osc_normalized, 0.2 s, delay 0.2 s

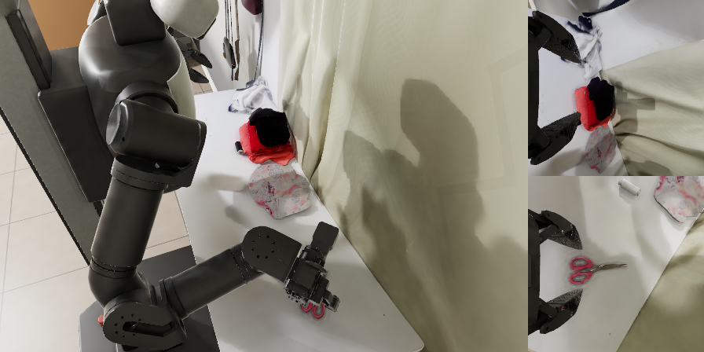R 271 -358 42, 28 21 -94, 63 -78 2, 77. L 264 450 232, 75 -31 -59, -39 -92 -1, 92. Camera -14 -755 931, 26 67 -70, 93 -37 0

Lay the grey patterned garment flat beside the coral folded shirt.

[0.037, 0.159, 0.162, 0.123, -0.174, -0.076, -0.67, 0.000, 0.000, 0.000, 0.000, 0.000, 0.000, -1.00]
